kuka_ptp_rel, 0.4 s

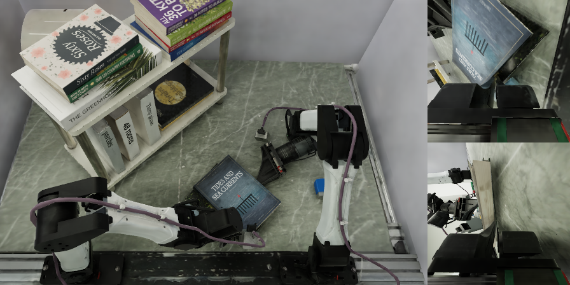R joints 2 134 77 -71 -59 -49, 253 -165 13, -33 86 -39, 24 -33 -91, 0. L joints -79 99 47 -3 -23 33, 144 -40 29, 47 -46 -75, -81 11 -57, 0. Camera -180 6 957, 52 -4 -86, -1 -100 4

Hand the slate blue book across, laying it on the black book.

R: PTP_REL {A1 0.23, A2 0.49, A3 -0.04, A4 -1.10, A5 -0.27, A6 -0.01}
L: PTP_REL {A1 -0.06, A2 -0.16, A3 0.27, A4 1.57, A5 -0.46, A6 -0.06}
